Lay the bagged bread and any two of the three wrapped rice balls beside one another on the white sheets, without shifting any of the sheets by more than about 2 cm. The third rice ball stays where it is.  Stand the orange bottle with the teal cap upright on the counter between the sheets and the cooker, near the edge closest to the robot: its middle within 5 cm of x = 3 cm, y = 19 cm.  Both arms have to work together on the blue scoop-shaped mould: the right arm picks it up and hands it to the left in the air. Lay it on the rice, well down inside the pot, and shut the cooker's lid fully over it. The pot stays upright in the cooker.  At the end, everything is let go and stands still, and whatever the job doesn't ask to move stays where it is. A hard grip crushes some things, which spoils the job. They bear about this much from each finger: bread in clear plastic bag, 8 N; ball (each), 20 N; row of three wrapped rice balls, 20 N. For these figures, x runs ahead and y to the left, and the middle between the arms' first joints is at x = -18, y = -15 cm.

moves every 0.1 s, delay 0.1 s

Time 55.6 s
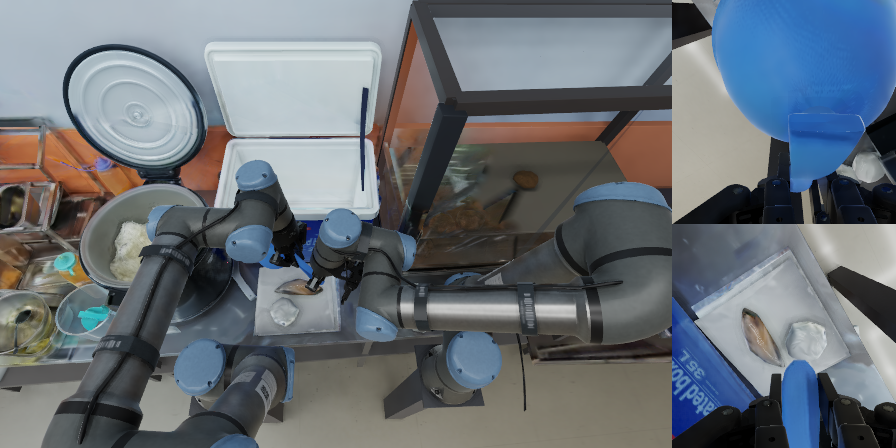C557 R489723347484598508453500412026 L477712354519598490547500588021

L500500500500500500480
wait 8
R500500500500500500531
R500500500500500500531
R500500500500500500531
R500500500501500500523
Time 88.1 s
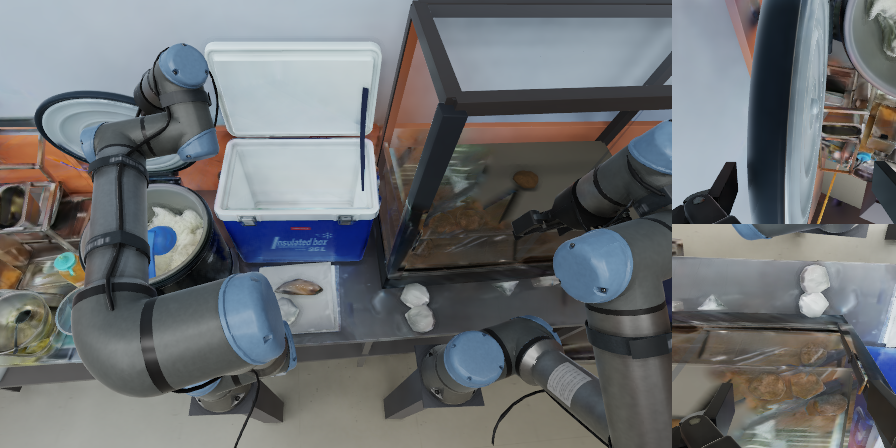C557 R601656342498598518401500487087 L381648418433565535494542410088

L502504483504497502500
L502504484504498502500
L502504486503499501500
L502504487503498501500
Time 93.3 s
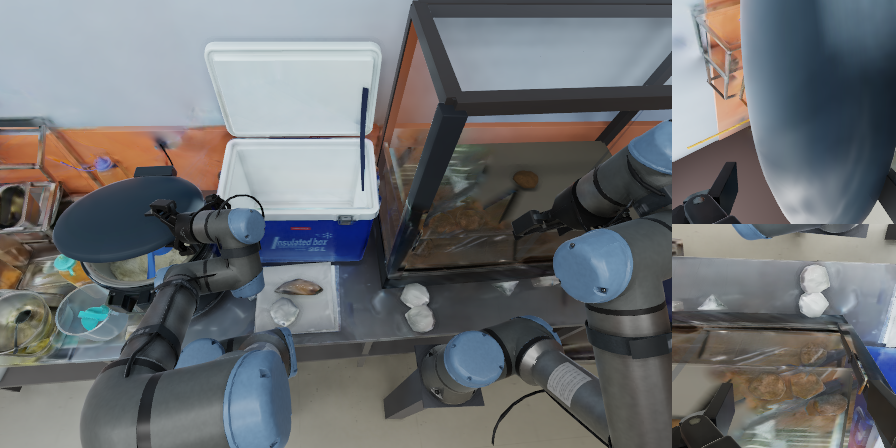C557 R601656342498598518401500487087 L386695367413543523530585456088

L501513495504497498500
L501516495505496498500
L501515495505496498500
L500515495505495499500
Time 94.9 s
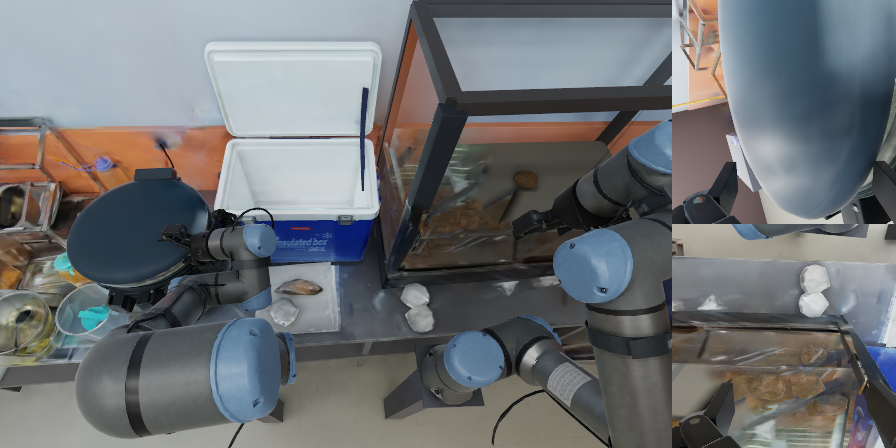C557 R601656342498598518401500487087 L391712362413546516542588477088

L511498497
L512497497
L516496496
L516496497
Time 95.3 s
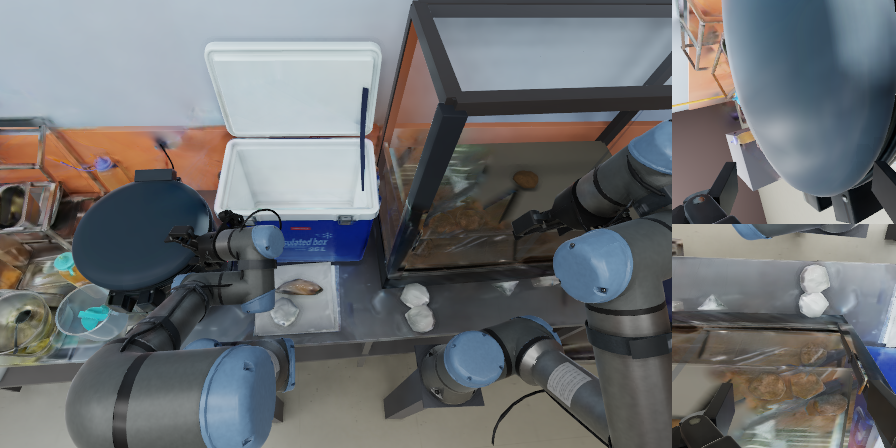C557 R601656342498598518401500487087 L396711361413546516542588477088

L512497498
L507480499
L505465499
L505451498
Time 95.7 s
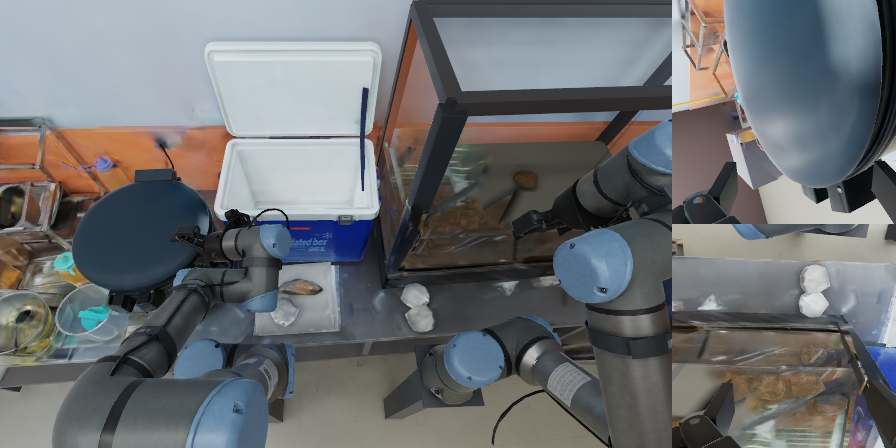C557 R601656342498598518401500487087 L400707360413546516542588477088

L506452498
L505451498
L506452499
L503470499
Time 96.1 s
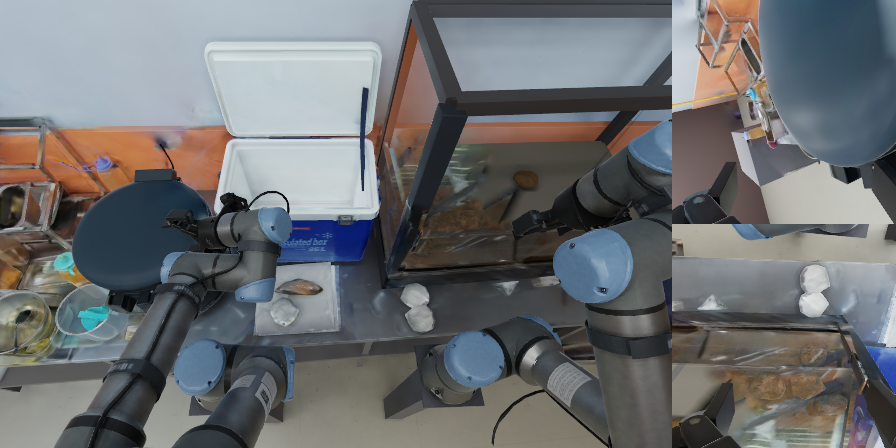C557 R601656342498598518401500487087 L402687360413546516542588477088

L502487500
hold
hold
hold
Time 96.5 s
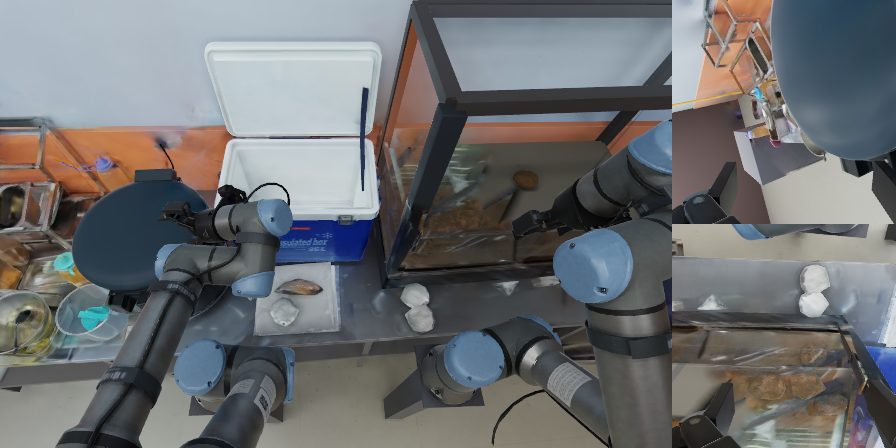C557 R601656342498598518401500487087 L402684360413546517542588477088

hold
L498501500499500500500
L491504501496498499500
L482509501491496497500
L472514500487494495500
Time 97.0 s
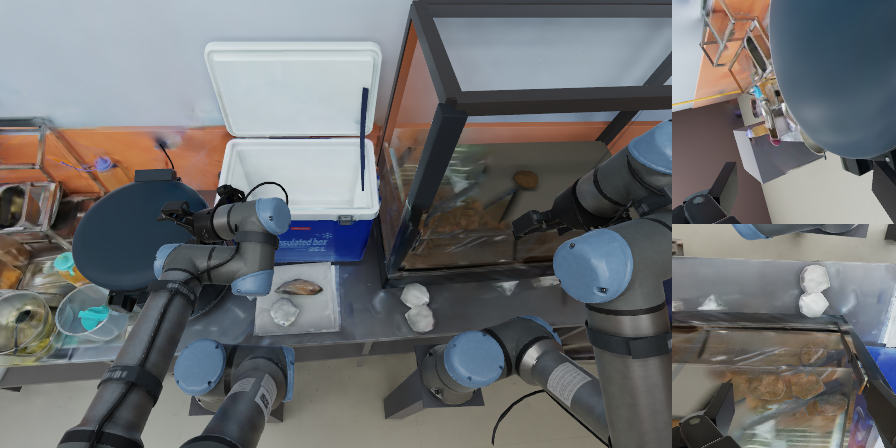C557 R601656342498598518401500487087 L401685360413547514543587475088

L464518499484492493500
L455521497482491490500
L449524493480490487500
L444526488480490484500
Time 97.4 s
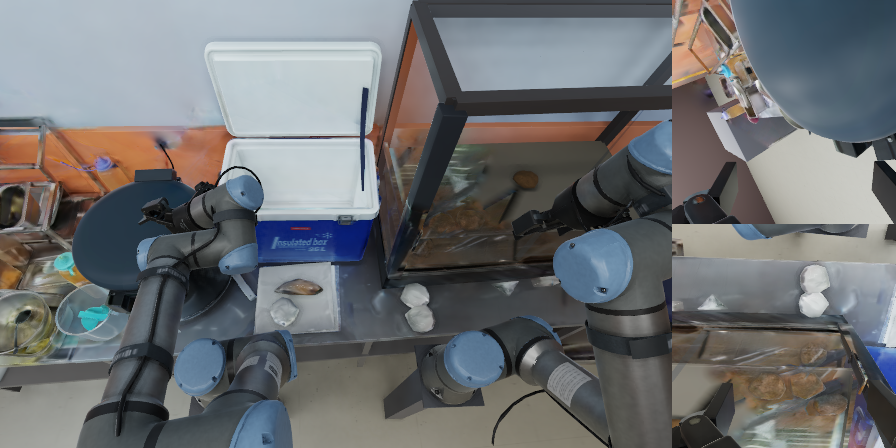C557 R601656342498598518401500487087 L387692359418557495555575463088

L441527483481490482500
L439528478484490480500
L439528473487491479500
L441528469490492479500
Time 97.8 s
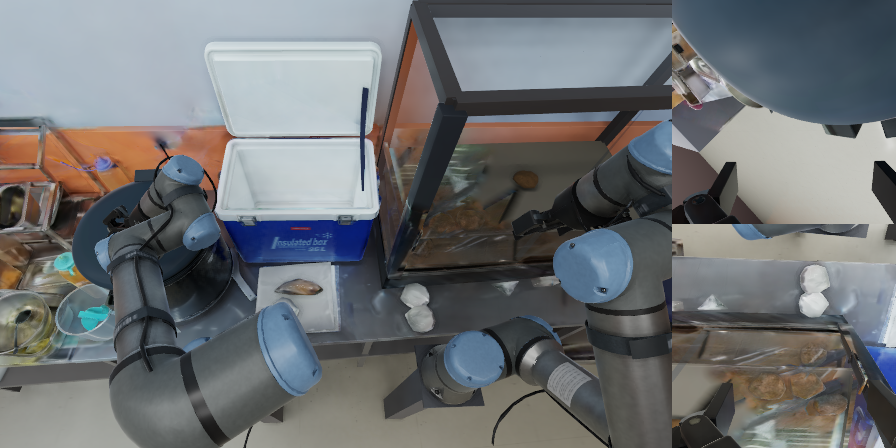C557 R601656342498598518401500487087 L363703350439573469577547458088

L444526465492493479500
L448524463495493480500
L454521463498494482500
L461519465500495484500
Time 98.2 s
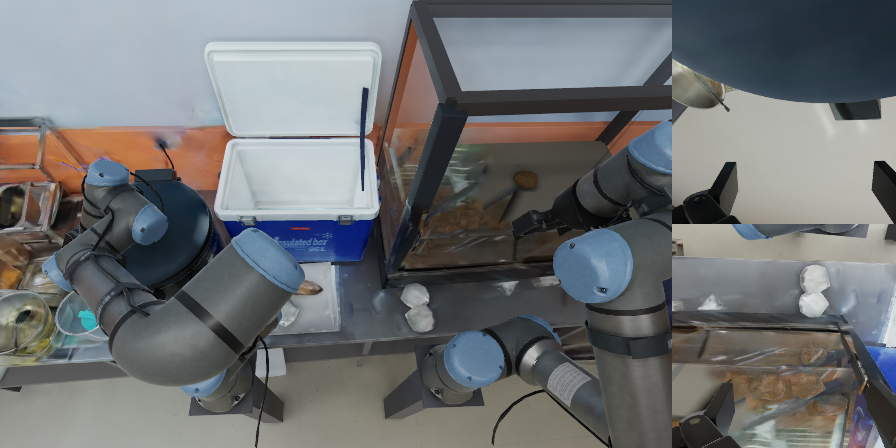C557 R601656342498598518401500487087 L346711338460583460589525462088

L469515469501497487500
L477511476501498491500
L487507485501499495500
L494503493
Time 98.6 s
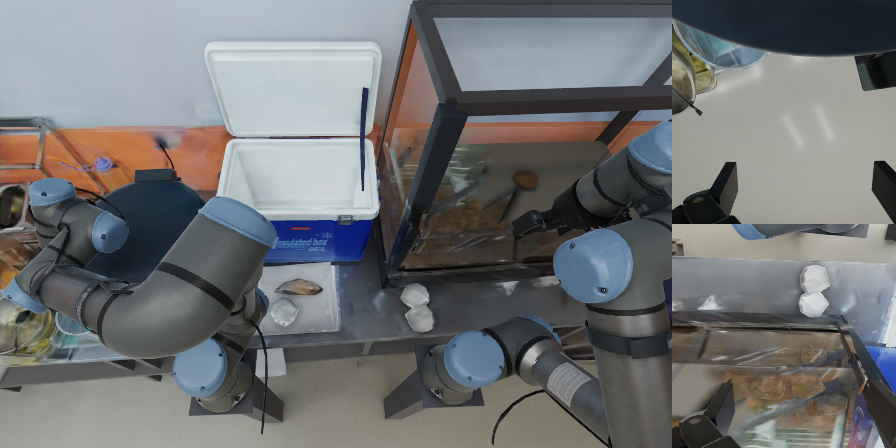C557 R601656342498598518401500487087 L336716327474588460593512465088

L499501498
hold
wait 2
L499502501501500499500
L495507506503500496500
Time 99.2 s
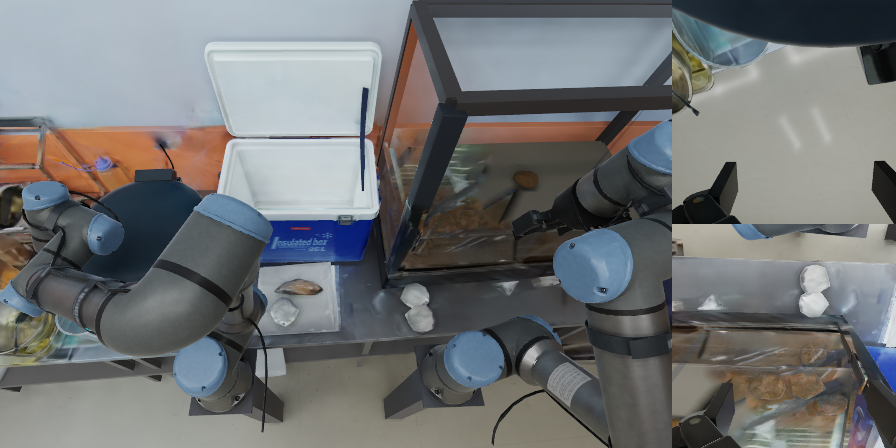C557 R601656342498598518401500487087 L335717326475589461593511466088

L490515512507500493500
L486523519511500489500
L482529525514500487500
L477532530517499485500
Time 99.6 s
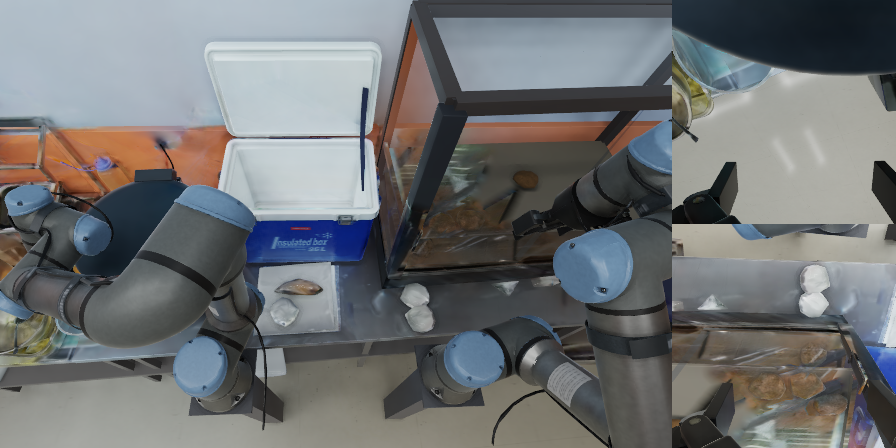C557 R601656342498598518401500487087 L331723331484594470594505467088

L472534533520499484500
L468534534524499484500
L464532535526498485500
L460529534527497487500
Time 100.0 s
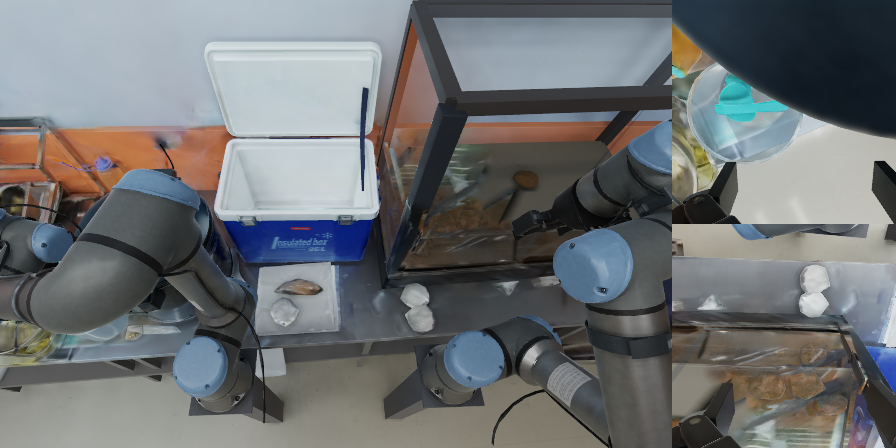C557 R601656342498598518401500487087 L320735343502600497595497468088

L457526531527496488500
L454523526527496490500
L454518521526495492500
L455514516525495495500
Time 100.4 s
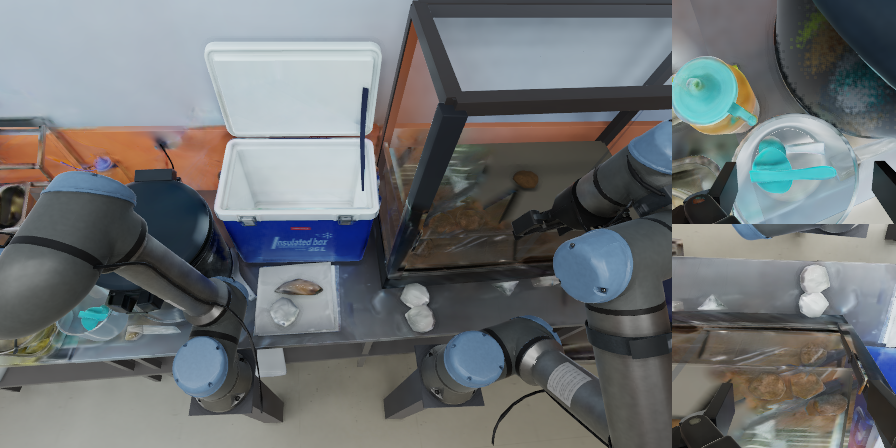C557 R601656342498598518401500487087 L304744353515593532596495471088

L458511512522495496500
L463508507518495497500
L472505504513496498500
L483503501508498499500
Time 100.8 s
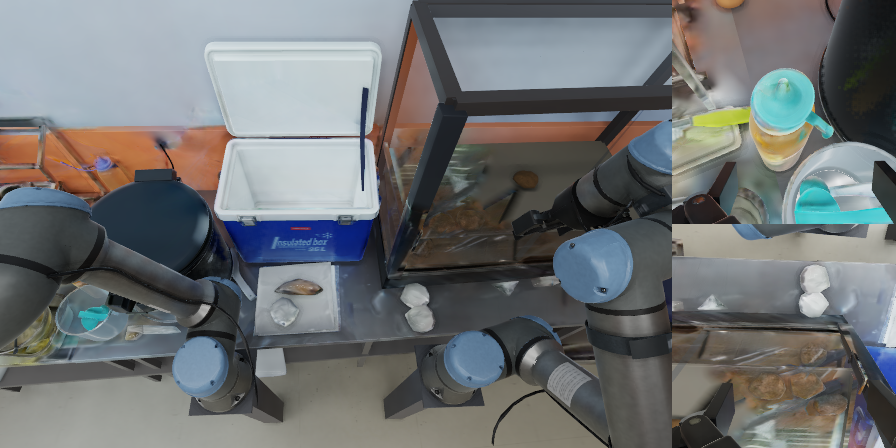C557 R601656342498598518401500487087 L289747357515581557597499476088

L493502500504499500500
L498501499
hold
hold
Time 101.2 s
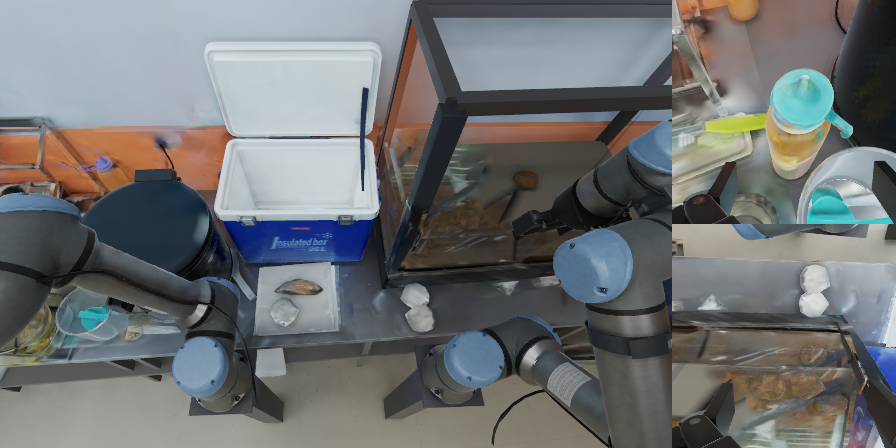C557 R601656342498598518401500487087 L286748357514578561597500478088

hold
L498502504500507500500
L497504508500514500500
L496508511500520500500
L497508511500520500500
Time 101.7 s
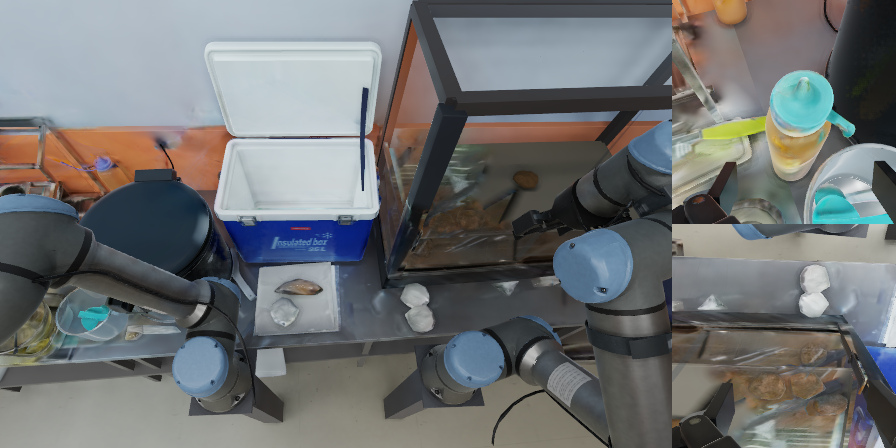C557 R601656342498598518401500487087 L285749359521578560594500467088

L497509511500520500500
L497508511500519500500
L497509511500519500500
L497509512500519500500
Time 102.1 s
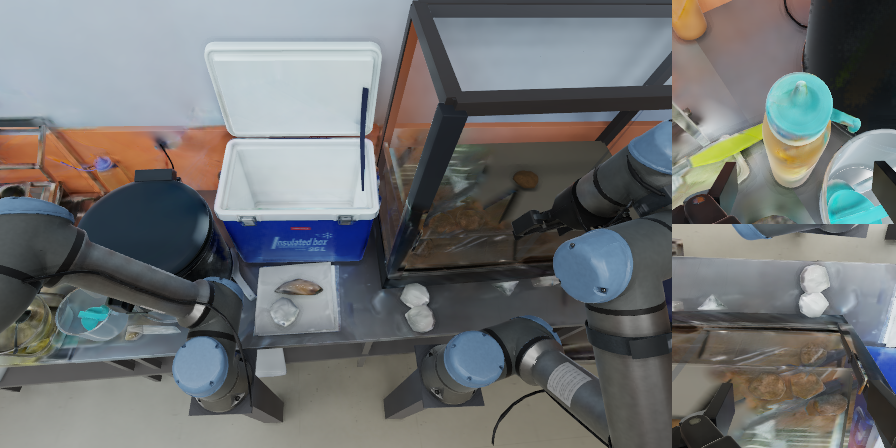C557 R601656342498598518401500487087 L283751362535578553583500445088

L501511511500515500500
L504513510500510500500
L507514509500506499500
L506514509500505499500
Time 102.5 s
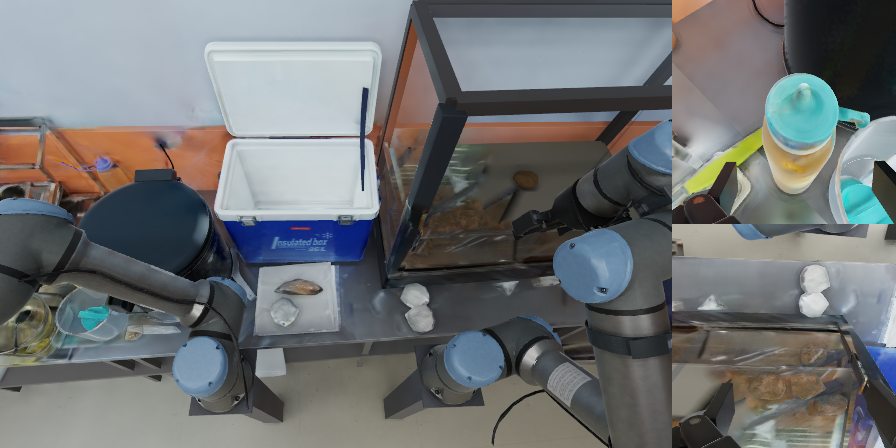C557 R601656342498598518401500487087 L283755366543578546573500432088

L505512508500504500500
L506512507
L507512507
L509514507
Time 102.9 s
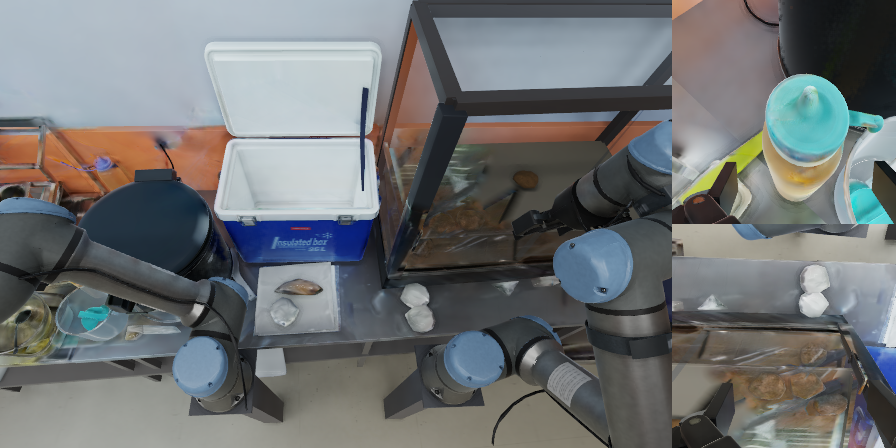C557 R601656342498598518401500487087 L285759369545578544570501428088

L509514508
L509515508
L509515508
L508513507
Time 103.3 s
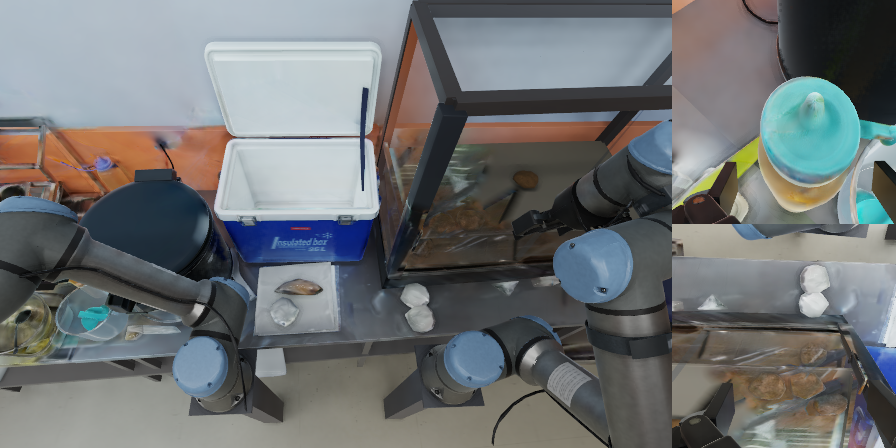C557 R601656342498598518401500487087 L288764371545578544570501428088

L508511506
L507510505
L505508504
L504506503
